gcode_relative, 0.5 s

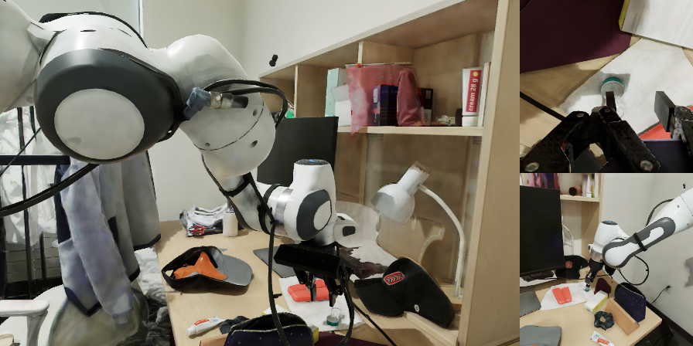R 750 2 75, 23 7 -97, -41 91 -3, 42. Camera 234 -495 472, 54 83 -14, 84 -55 2

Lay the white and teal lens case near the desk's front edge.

G91 G1 X15.1 Y-6.3 Z0.2 A-0.2 B0.0 C0.6 S42.7
